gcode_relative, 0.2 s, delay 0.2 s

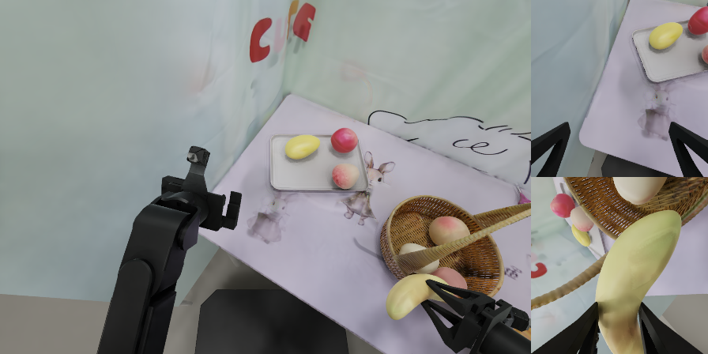R 247 -277 165, 69 44 -58, -68 9 -73, 39. L 433 133 210, 69 -18 -71, -25 -97 0, 99. Base. Camera 218 24 648, 50 0 -87, 0 -100 0

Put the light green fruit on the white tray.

T1 G91 G1 X20.5 Y47.7 Z-11.5 A0.9 B2.4 C0.3 S23.1
